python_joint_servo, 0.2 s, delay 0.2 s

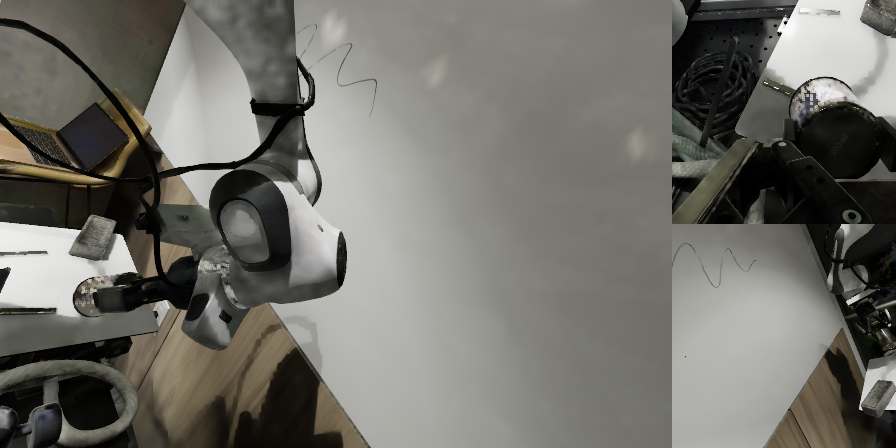R joints -18 14 -16 -132 25 103 21, 330 -113 153, -31 64 -71, 93 35 -9, 58. Camera 151 -461 509, 84 49 -25, 54 -65 54
arm.servo_j([-0.307, 0.246, -0.282, -2.313, 0.428, 1.805, 0.371])
arm.gripper.move(0.058)

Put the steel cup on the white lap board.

arm.servo_j([-0.458, 0.831, -0.148, -1.765, 0.535, 1.214, 0.237])
arm.gripper.move(0.017)
